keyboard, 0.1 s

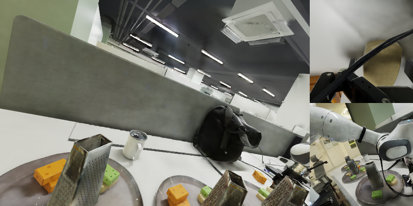R 865 336 603, -14 99 6, -40 0 -92, 81. Camera 346, 6 16 99, 93 -36 0

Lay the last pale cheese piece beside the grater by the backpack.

> x41
